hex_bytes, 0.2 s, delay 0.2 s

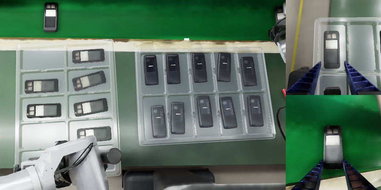R 565 842 412, 30 75 59, 93 -38 1, 47. L -222 814 -59, -52 85 -5, -9 0 100, 57. Camera 862, 6 98 19, 100 -6 0

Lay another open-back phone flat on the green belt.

80D80A7FC80080080067A7C180086280080080074D
